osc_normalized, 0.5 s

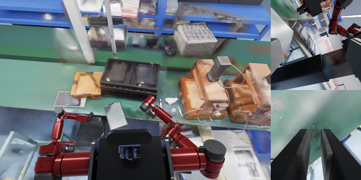R 427 -157 30, 0 0 -100, -82 -57 0, 13. L 354 256 129, -13 -99 -8, -42 -2 91, 78. Camera -104 -15 1253, 54 -3 -84, -4 -100 0

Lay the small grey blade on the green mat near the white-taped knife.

[0.018, 0.001, -0.044, 0.000, 0.000, 0.000, 0.76, 0.000, 0.000, 0.000, 0.000, 0.000, 0.000, -0.99]
